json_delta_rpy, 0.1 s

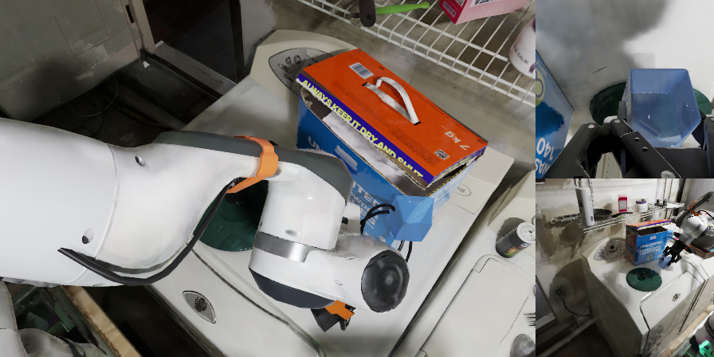R 449 -152 85, 19 53 -82, -97 22 -8, 60. Camera 195 -335 801, 39 36 -85, 68 -73 0

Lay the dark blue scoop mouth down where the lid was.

{"arm": {"position": {"x": 5.4, "y": 14.0, "z": 2.1}, "rotation": {"roll": -3.5, "pitch": -0.2, "yaw": 1.1}, "grip": 0.22}}
